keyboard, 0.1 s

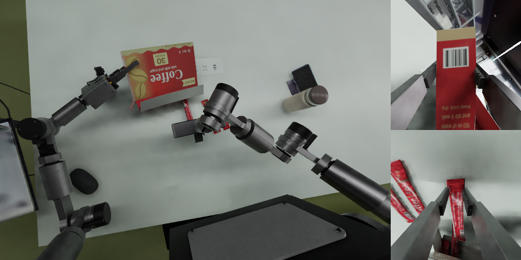R 83 700 79, -1 100 8, -97 1 -22, 23. L -124 579 265, 73 3 69, 41 -82 -40, 45. Base. Camera 723, 13 99 9, 99 -13 0

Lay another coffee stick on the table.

R> a3 s5 k1 x23 L> x7
